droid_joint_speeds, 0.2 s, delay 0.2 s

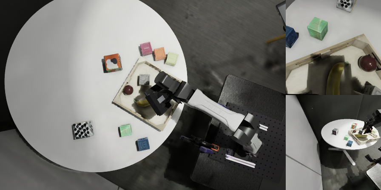R joints -13 130 109 -46 -39 -62, 515 -42 105, 44 54 -71, 82 -57 7, 73. Camera 551 -2 1073, 3 -4 -100, -93 -36 -1

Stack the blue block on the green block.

[0.67, -0.65, -1.14, 0.96, 0.64, 1.16, 0.00]
